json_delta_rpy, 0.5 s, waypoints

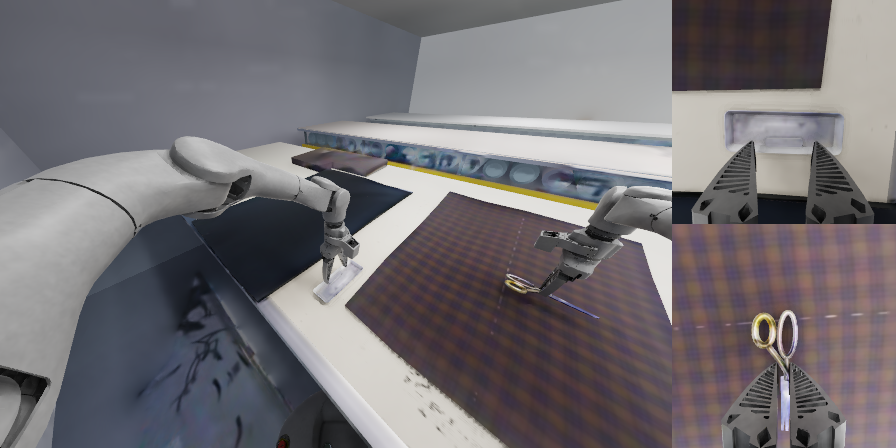R 459 -668 67, 0 0 -100, 69 -73 0, 19. L 563 46 42, 1 1 -100, -75 66 0, 100. Base. Camera 52 26 633, 82 2 -57, 1 -100 -2

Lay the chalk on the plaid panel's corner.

{"right": {"position": {"x": 0.1, "y": -0.2, "z": 0.1}, "grip": 0.00}, "left": {"position": {"x": 0.6, "y": -0.1, "z": -13.8}, "grip": 0.85}, "base": {"forward": -0.2, "left": -0.2, "turn_left": 0.0}}
